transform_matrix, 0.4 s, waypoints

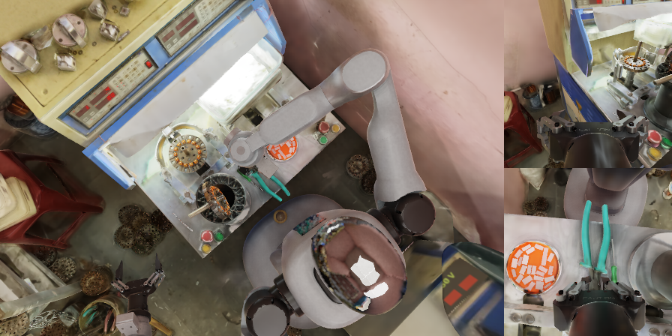R 339 9 15, -6 -1 -100, -24 97 0, 22. L 295 438 167, 75 -32 -58, -39 -92 0, 101. Camera 189 106 1344, 11 -7 -99, -57 -82 -1
right matrix: -0.970 -0.236 -0.057 0.339 -0.235 0.972 -0.012 0.009 0.058 0.002 -0.998 0.015; gripper: 0.022
left matrix: 0.537 -0.390 0.748 0.295 -0.228 -0.921 -0.317 0.438 0.812 0.000 -0.583 0.167; gripper: 0.101

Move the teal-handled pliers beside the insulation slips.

right matrix: -0.970 -0.236 -0.056 0.338 -0.235 0.972 -0.012 0.010 0.057 0.002 -0.998 0.055; gripper: 0.000
